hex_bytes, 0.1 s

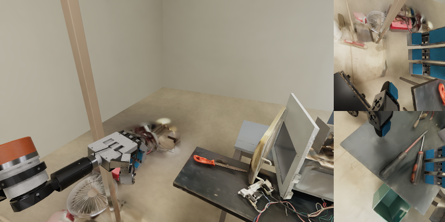R 764 530 152, -4 99 -17, -36 -17 -92, 105, tips -101 -45 146, -140 -169 142, -112 -187 140, -83 -203 137. L -124 448 418, -9 99 5, 4 -5 100, 40, tips -100 64 136, -101 119 137, -73 132 134, -43 141 126. Base. Camera 562, 0 43 90, 100 -1 0

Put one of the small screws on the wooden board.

7F17E87F980080080049280080080081C82680981B828809819828808800800800800800800B7B800800800800800800800800800800800800800800800
